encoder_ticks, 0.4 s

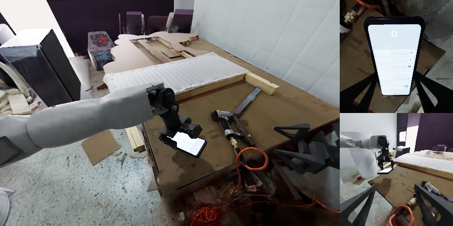R joints 23 -33 -34 134 -42 -32 61, 374 -268 221, 48 87 -8, 88 -48 0, 89. L joints 76 45 -80 -116 9 31 76, 453 14 107, -10 -32 -94, -80 58 -12, 82. Torso joints -271. Base. Camera 156 58 545, 72 0 -70, 0 -100 0
2315,1670,1661,3574,1569,1682,2742,89,2908,2565,1135,727,2151,2398,2915,82,-271,0,0,2048

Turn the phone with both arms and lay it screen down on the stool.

2258,1641,1750,3553,1562,1682,2750,89,2794,2619,1261,707,2335,2414,2784,68,-271,0,0,2048
